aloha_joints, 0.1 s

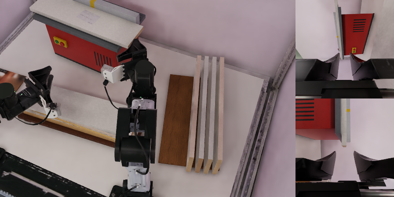R joints 14 87 41 45 -28 -90, 434 -146 242, 74 67 -2, 2 1 100, 58. L joints -62 62 21 34 -36 86, 257 95 218, 90 -44 -8, -7 3 -100, 32. Camera -309 -439 1073, 55 18 -82, 31 -95 0
[-1.084, 1.074, 0.364, 0.597, -0.623, 1.509, 0.39, 0.245, 1.526, 0.716, 0.790, -0.486, -1.567, 0.71]

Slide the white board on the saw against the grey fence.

[-0.904, 1.018, 0.369, 0.591, -0.322, 1.553, 0.40, 0.249, 1.609, 0.775, 0.831, -0.515, -1.566, 0.71]
